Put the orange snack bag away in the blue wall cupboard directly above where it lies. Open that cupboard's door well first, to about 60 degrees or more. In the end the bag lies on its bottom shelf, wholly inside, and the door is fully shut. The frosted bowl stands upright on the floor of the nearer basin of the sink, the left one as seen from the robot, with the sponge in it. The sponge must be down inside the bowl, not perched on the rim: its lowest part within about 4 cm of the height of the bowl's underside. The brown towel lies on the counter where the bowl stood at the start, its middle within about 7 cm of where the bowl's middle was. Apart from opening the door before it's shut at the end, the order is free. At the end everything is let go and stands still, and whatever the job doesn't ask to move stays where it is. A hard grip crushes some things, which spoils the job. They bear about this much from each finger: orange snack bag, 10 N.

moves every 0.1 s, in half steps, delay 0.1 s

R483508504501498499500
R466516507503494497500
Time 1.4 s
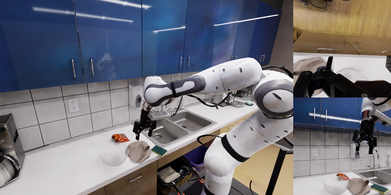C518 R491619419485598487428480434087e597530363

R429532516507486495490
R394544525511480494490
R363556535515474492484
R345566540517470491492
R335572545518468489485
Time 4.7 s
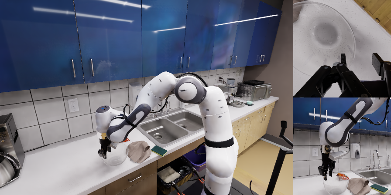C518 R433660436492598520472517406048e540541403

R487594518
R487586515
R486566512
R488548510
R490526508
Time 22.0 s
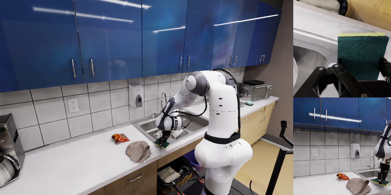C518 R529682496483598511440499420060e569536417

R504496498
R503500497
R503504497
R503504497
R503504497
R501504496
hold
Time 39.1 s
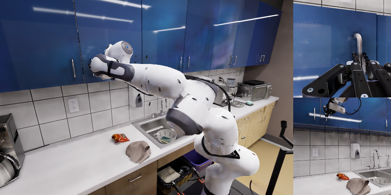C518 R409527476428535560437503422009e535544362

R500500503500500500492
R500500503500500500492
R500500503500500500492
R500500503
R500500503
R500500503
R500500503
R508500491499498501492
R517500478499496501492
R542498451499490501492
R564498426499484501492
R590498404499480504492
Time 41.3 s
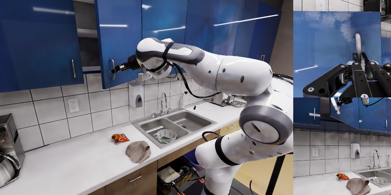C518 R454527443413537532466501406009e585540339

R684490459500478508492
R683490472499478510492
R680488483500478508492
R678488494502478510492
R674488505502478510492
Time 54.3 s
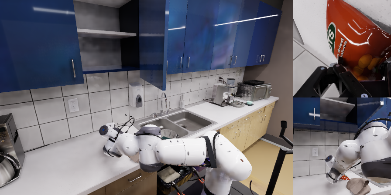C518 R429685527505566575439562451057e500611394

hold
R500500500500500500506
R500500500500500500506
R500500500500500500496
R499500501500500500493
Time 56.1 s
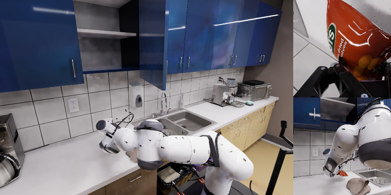C518 R426669516503567575437559450056e500599384

R528478490501500493500
R523482499503500494500
R517484502504500493500
R514484502503500494500
R511482499503498494500
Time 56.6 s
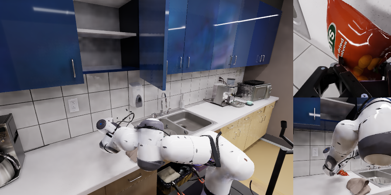C518 R429668515504567574437560450056e500597381

R511486499503498494500
R507490498
R504496498
hold
hold
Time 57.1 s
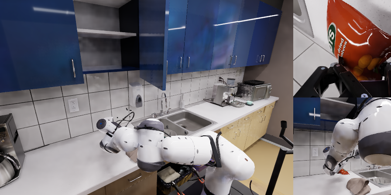C518 R430666515505566575439562450056e501596379

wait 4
R504484493501500501500
R511464488
R524424473506498503500
R536392460507496504500
R547364448507494507500
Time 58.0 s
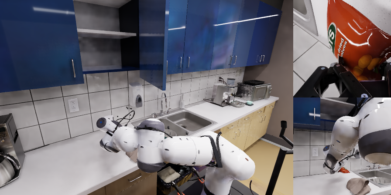C518 R432658514505563578439564453056e502592374

R554354441509494508500
R561352439509492508500
R564356439507492507500
R564358442509492505500
R560358443510492504500
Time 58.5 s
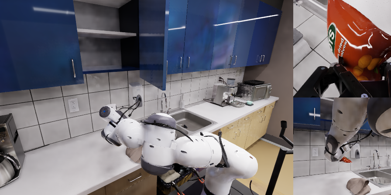C518 R441627504501557582438564456056e509579358

R557358446510492504500
R553358448513492504500
R550356451513492504500
R547356454511492502500
R545354457513492501500
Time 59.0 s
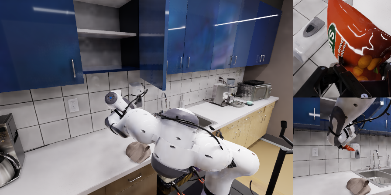C518 R450597495496551586436565459056e521568345

R543354461513492501500
R541354464513492501500
R537352466511494499500
R533350470511494499500
R527346476511494499500
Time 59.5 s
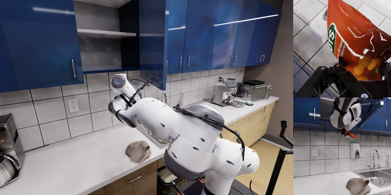C518 R458566488491543590436567461056e531562337

R516342485513492501500
R507336493513490501500
R493334510511490499500
R484332523511488499500
R468344547508486500500e512426584
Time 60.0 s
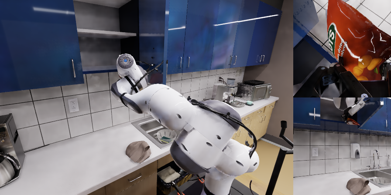C518 R461534486484534593437568464056e537555340

R458356567508484500500e506424606
R450384579506486500500
R444406582506484500500
R444432568503486500500
R447448552506488500500
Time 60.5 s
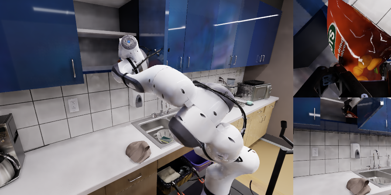C518 R457518497478533592439569461056e537547351

R457460529506492500500
R465470514506494500500
R473476505506496500500
R476482503507496498500
R480484504506498497500
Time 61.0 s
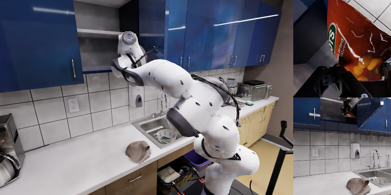C518 R454515501475533591439568459056e537544358

R482484505506498497500
R485486505
R490490505
R494494503
R499496501
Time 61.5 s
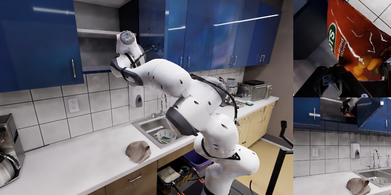C518 R452513501475531592441571460056e536544359

R500500500
hold
hold
hold
hold
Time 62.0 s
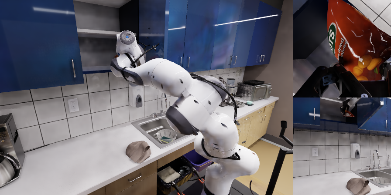C518 R452513501475531592441570460056e536544361

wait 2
R491502516
R479502532
R460500561
R446496583
R438492598
R435488604
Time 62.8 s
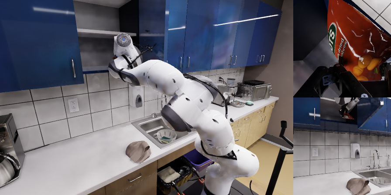C518 R445515511475531592441570461056e531545371

R434488599
R434492594
R438500577
R444506565
R450516549
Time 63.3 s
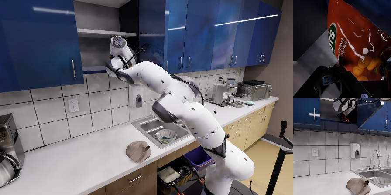C518 R436514529474530592440570460056e525550392

R452524538
R459530527
R464534522
R472528513
R479520505
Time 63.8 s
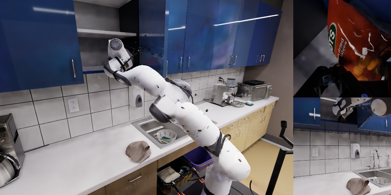C518 R431518535475529592440570461056e523555402

R484514499496500499523
R487512499496500499523
R489512498496500499521
R490514499496500499512
R490512499
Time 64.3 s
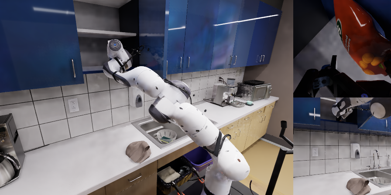C518 R430518535474530592440569461079e522556403

R493510502
R497504503
hold
R503496500
R504496498
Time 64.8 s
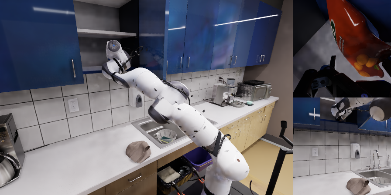C518 R429520536475531592440569460079e521558405

R504496498
R504498498
hold
hold
hold
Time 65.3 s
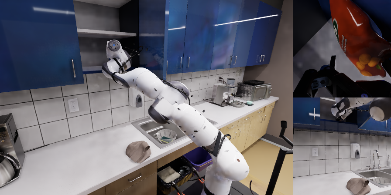C518 R429519536475530592441570460079e521558405

hold
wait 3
R503504500
R503504500
hold
hold
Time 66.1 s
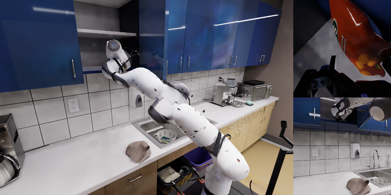C518 R429519536475531592441570460079e521558404

hold
hold
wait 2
R505490477
R511482456
R520474418
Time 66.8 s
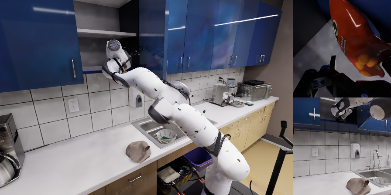C518 R430519534475531592440570460079e522556399

R529468391
R546476361497502500495
R558486342494504500495
R567500331490506502491
R573510328489510503495
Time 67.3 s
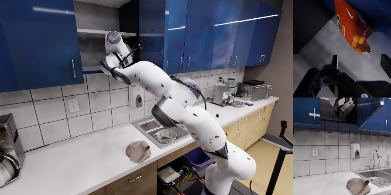C518 R438510504475532591440569459071e529548373

R580518329489510503491
R584516330492512503494
R594512334494512503489
R600508334496514504493
R608506336499514504488
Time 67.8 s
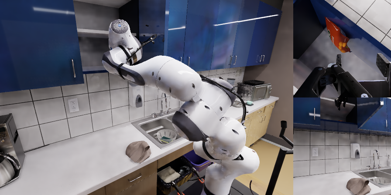C518 R450512475475541588438563453057e544545348

R614508336499512507493
R623510339499510510487
R630514342498508511493
R640520349496504513486
R645524356496502513492e628588392
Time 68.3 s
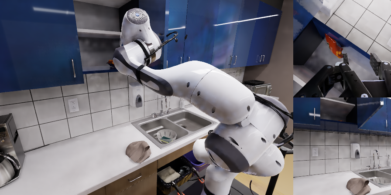C518 R470513446473545585435557449041e564553326

R655530368495496514483e640594406
R660534378494492513490
R671542399492488517480
R677546415491484519489
R682554449488478522480
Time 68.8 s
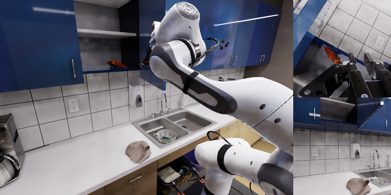C518 R499519425462549578435545439012e592566314

R683560474487472523489
R667566522483466528489e658590517
R649570560482462529500e649566538
R598568603480460531500
R552558636480462531500
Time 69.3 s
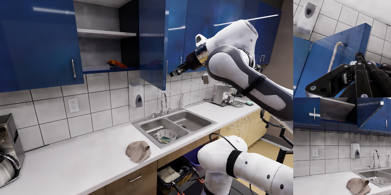C518 R530532431438551559444524420001e618576318

R493542653482468529500
R451528664481474524500
R414512654484482518500
R392502642486488512500
R382486600490494508500
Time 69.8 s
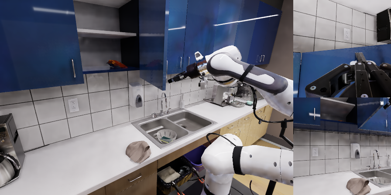C518 R523544457420546537459502409001e631563336

R380472567
R384460530501506501500
R500500500500500500500
R500500500
R526502504
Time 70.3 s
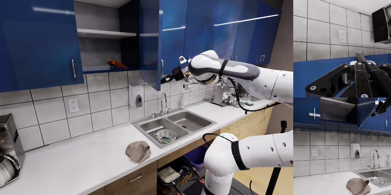C518 R510550463419549532462498408000e629551348

R523488502
R517480496
R515476495
R515474495
R512462508506500503500
